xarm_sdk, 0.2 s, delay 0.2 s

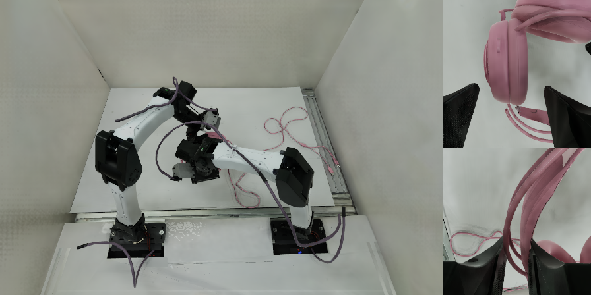R 203 23 103, 14 12 -98, 96 21 16, 20. L 338 45 167, -11 -66 -74, -97 24 -6, 79. Camera -121 -4 857, 51 -2 -86, -2 -100 0
right.set_servo_cartesian([202.7, 23.1, 102.8, 170.7, -5.2, 103.0])
right.set_gripper_position(204)
left.set_servo_cartesian([337.7, 44.7, 167.2, -175.1, -42.1, -107.1])
left.set_gripper_position(808)

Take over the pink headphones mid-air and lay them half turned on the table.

right.set_gripper_position(0)
left.set_servo_cartesian([341.5, 29.3, 156.2, -173.7, -42.3, -107.2])
left.set_gripper_position(799)
